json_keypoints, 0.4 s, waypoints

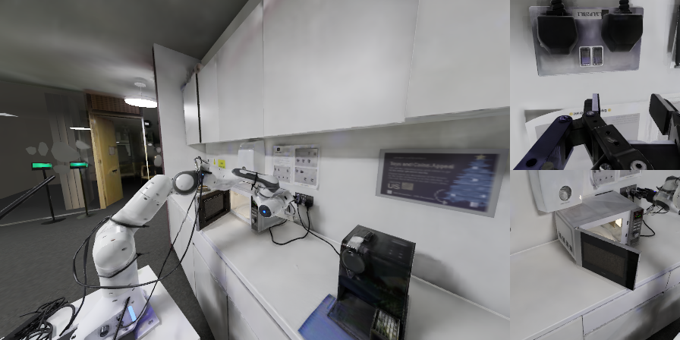R 848 -344 256, 100 0 0, 0 100 0, 53. Camera -68 -763 562, 76 63 -14, 64 -77 -1
{"arm": {"points": [728.3, -343.9, 255.8, 848.3, -380.1, 255.4, 848.3, -307.4, 255.8]}}

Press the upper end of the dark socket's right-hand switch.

{"arm": {"points": [745.3, -345.8, 249.4, 865.2, -382.3, 248.9, 865.3, -309.2, 249.2]}}
